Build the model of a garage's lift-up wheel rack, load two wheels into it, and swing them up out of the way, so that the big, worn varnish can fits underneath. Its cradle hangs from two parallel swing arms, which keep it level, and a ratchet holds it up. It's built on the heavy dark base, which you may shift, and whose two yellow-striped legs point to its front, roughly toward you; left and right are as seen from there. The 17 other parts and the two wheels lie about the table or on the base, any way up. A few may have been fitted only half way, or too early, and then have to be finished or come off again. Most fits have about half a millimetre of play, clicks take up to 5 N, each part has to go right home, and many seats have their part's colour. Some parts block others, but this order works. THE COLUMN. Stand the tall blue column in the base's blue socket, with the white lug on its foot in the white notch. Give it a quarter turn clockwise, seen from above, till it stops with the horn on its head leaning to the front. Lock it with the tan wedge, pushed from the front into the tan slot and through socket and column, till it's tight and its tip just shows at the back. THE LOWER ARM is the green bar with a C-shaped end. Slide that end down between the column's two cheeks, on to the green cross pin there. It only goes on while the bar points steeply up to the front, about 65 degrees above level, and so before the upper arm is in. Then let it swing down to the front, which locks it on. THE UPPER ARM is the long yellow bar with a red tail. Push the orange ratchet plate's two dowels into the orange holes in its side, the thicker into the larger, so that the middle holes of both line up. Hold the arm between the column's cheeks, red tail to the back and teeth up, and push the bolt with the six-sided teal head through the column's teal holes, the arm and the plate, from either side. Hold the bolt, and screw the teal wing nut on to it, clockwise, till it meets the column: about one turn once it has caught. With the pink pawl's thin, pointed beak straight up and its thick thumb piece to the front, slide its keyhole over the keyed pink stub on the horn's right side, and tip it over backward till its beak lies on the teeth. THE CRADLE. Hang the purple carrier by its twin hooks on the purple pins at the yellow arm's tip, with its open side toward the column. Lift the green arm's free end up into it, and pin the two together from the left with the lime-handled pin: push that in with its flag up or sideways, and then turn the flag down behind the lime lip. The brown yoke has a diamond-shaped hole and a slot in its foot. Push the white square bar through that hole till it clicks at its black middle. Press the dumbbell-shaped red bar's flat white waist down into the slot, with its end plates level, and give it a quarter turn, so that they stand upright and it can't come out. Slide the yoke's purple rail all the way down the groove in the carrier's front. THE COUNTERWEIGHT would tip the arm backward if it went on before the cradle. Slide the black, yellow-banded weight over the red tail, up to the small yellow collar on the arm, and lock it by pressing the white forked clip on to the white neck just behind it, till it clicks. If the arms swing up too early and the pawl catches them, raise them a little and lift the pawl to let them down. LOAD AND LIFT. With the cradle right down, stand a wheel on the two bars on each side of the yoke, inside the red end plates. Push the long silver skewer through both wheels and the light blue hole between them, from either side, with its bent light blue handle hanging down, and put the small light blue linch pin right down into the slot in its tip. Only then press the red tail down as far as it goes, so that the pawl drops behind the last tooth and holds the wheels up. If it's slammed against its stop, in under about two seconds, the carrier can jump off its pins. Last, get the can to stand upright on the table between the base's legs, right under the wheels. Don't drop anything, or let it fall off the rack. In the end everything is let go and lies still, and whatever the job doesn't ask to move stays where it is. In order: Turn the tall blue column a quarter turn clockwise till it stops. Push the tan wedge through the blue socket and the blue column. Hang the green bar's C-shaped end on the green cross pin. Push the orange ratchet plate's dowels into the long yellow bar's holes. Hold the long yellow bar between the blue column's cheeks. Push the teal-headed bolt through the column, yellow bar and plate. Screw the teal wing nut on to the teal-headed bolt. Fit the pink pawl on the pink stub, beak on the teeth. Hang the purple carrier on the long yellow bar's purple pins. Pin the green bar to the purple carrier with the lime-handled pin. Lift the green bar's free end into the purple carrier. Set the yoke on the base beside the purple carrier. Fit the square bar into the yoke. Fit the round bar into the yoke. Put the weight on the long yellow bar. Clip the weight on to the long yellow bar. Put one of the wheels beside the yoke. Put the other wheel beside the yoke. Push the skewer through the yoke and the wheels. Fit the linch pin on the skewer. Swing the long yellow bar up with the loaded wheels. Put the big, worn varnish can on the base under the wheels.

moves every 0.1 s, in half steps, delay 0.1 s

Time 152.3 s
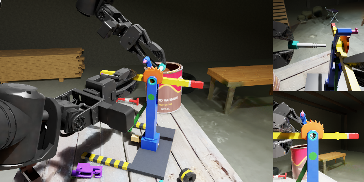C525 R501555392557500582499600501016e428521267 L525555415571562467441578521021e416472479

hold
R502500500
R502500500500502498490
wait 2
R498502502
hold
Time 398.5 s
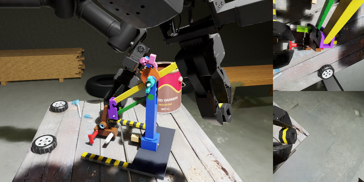C525 R546559339545589501443530424039e446465303 L475600413452582469413460529022e434505456

hold
R509464545491486494490e500488529
R518388647471458482490e496462589
R514324732458438469490e484444636
R506374667476460477490e485462591
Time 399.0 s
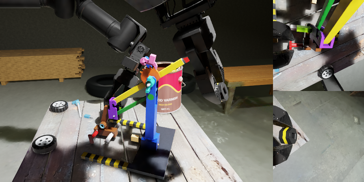C525 R547546356551586497460521411039e446461312 L475600413452582469413460529022e434505456

R494426597485478485490e485478554
R501474527489492494490e494492521
R499482526497494495490
R505496497
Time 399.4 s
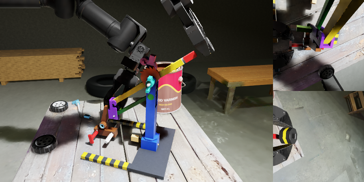C525 R546532376559581498477514404039e443456325 L475600413452582469413460529022e434505456

R503498495
R503498496
R503498496
R503498496
hold
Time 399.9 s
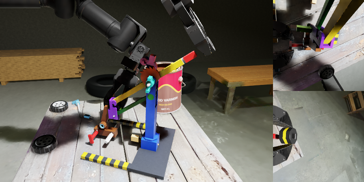C525 R547532376559580498477515404039e443456325 L475600413452582469413460529022e434505456

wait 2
R493504503e500498500
R482512506498500502490e496494499
R476518507e496494501
R485510505e498496502
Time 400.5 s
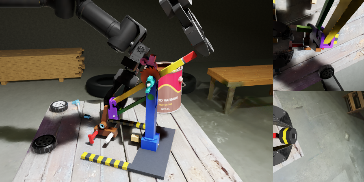C525 R545533376560580497476514404039e443455325 L475600413452582469413460529022e434505456

R493504505
hold
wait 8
R498502502
R496504501
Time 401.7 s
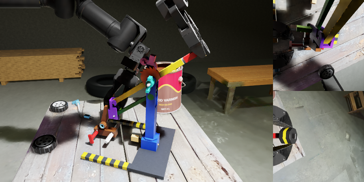C525 R544534377559581497477514404039e442455325 L475600413452582469413460529022e434505456

R496504501
R496502501
hold
R498500502
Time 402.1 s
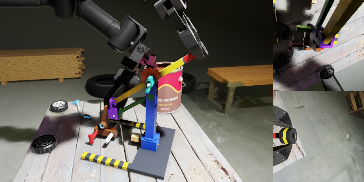C525 R543535377559581497477513404039e442455325 L475600413452582469413460529022e434505456

R498500500
R498500502
R496500501
R496500501
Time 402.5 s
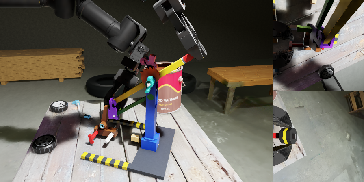C525 R542535377559581497477513404039e442455325 L475600413452582469413460529022e434505456

R496502501
R496502501
R496500501
R498500502
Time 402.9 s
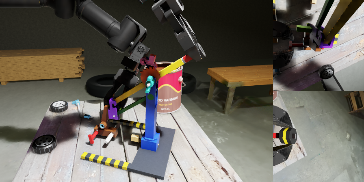C525 R541536377559581497477513404039e442454325 L475600413452582469413460529022e434505456

R498500502
R496502501
R496502501
hold
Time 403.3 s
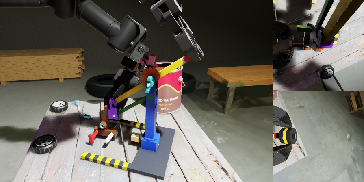C525 R541537378559581497477513404039e442454325 L475600413452582469413460529022e434505456

R498500502
R498500502
R496500501
R496500501
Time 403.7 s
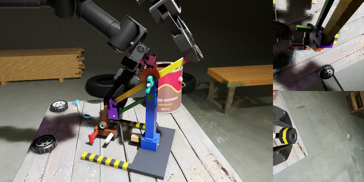C525 R540537378559581497477513404039e442454325 L475600413452582469413460529022e434505456

hold
R498500502
R498500502
R496502501
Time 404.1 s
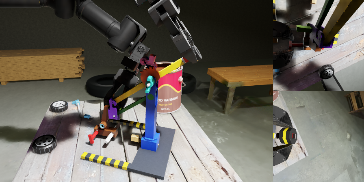C525 R540538378559581497477513404039e442454325 L475600413452582469413460529022e434505456

R496502501
R496500501
R498500502
R498500502
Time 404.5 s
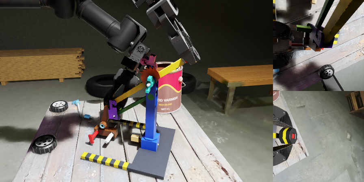C525 R539538378559581497477513404039e441454325 L475600413452582469413460529022e434505456

R498500502
R496500501
R495502503
R495502503
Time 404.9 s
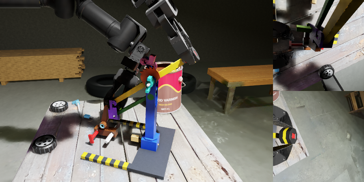C525 R538539378559580497477513404039e441453325 L475600413452582469413460529022e434505456

R493502503
R493504503
R493506505
R491506504
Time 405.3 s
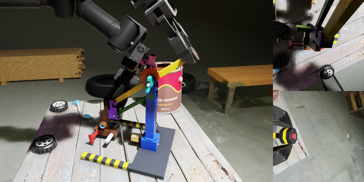C525 R538539378560580497476513404039e441453325 L475600413452582469413460529022e434505456

R491506504
R493504505
R493504505
R491506504
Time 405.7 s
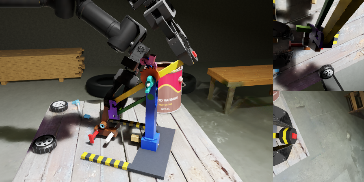C525 R537539379560580497476513404039e441453325 L475600413452582469413460529022e434505456

R491506504
R491506504
R491506504
R491506504
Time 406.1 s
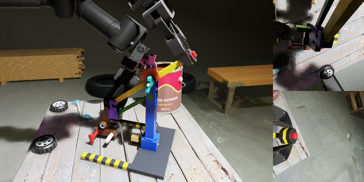C525 R537540379560580497476514404039e441453325 L475600413452582469413460529022e434505456

R491506504
R491506504
R493504505
R495502503
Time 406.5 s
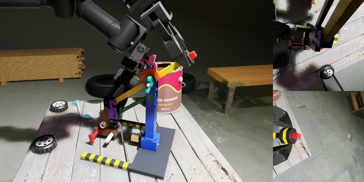C525 R535541379559581497477513404039e441453325 L475600413452582469413460529022e434505456

R495502503
R493504505
R493504505
R493504505
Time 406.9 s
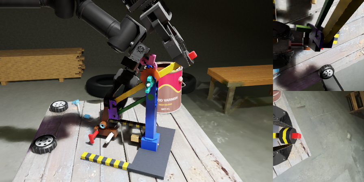C525 R535541379560580497476514404039e441453325 L475600413452582469413460529022e434505456

R491506504
R491506504
R491506506
R491506506
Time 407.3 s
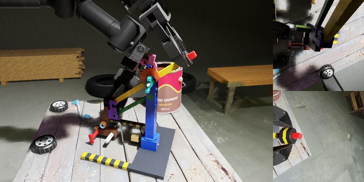C525 R535541380560580497476514404039e441452325 L475600413452582469413460529022e434505456

R491506504
R491506504
R491506506
R491508506
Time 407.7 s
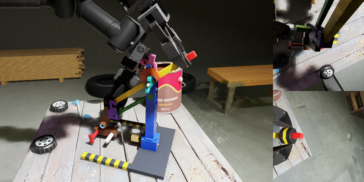C525 R534542380560580497476514404039e441452325 L475600413452582469413460529022e434505456

R489508506
R489506504
R491506504
R493506505
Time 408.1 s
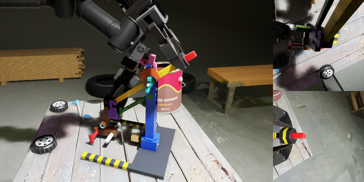C525 R533543380560580497476514404039e440452325 L475600413452582469413460529022e434505456

R491506504
R491506504
R491506504
R493504505
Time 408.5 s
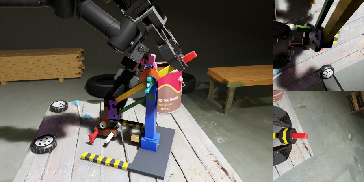C525 R532544381559580497477513404039e440452325 L475600413452582469413460529022e434505456

R495504503
R495502503
R495502503
R495502503
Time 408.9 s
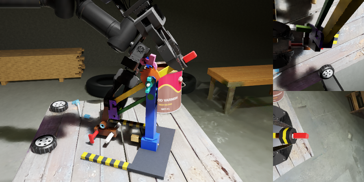C525 R532544381559580497476514404039e440452325 L475600413452582469413460529022e434505456

R495502503
R497502504
R497502504
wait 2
R498502502500500502519
R498502502500500502519
R500500502500500500517
R505500495500500498508
R503500495
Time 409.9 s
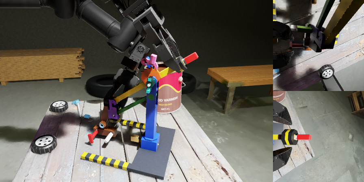C525 R531544382559581497477514404056e440452326 L475600413452582469413460529022e434505456

R501500494
R503498496
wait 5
R484474501e487482493
R448428503e462452476
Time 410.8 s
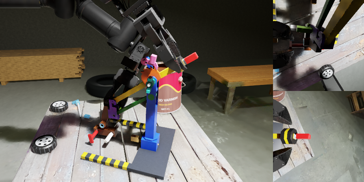C525 R531544381559581497477513404057e440451325 L475600413452582469413460529022e434505456

R437412507e453444472
R463444509e471466484
R489484504
hold
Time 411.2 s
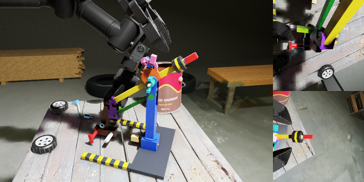C525 R523532382560580498477514404057e434444321 L475600413452582469413460529022e434505456

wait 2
R496510489501506504500e500502498
R490528459503518513500e504504493
R483552425505534524500e509508486
R472570398508546532500e512514480
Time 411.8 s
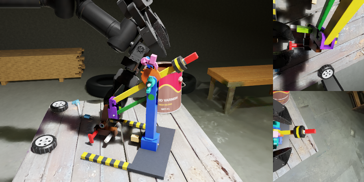C525 R520536377554584494468514406057e434445320 L475600413452582469413460529022e434505456

R460580391510554539500e515516477
R450576396510556539500e513516476
R449566414509550535500e513516478
R452550435508538528500e510514482
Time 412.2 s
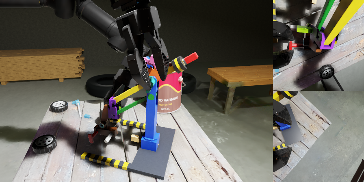C525 R513549359529595486437508423057e436447316 L475600413452582469413460529022e434505456

R469530461504524519500e507508487
R490512481500510508500e503506496
R498504498
hold
